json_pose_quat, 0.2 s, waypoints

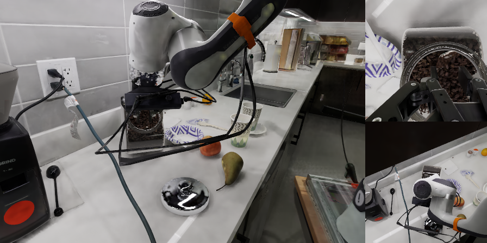R 642 -86 146, 26 -39 -88, 85 52 2, 34. Camera 363 493 413, 23 -89 -40, -96 -27 3
{"arm": {"position": [0.642, -0.086, 0.146], "rotation": [0.217, 0.477, 0.844, -0.110], "gripper": 0.034}}

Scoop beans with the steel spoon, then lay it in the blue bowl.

{"arm": {"position": [0.646, -0.091, 0.128], "rotation": [0.218, 0.477, 0.845, -0.107], "gripper": 0.033}}
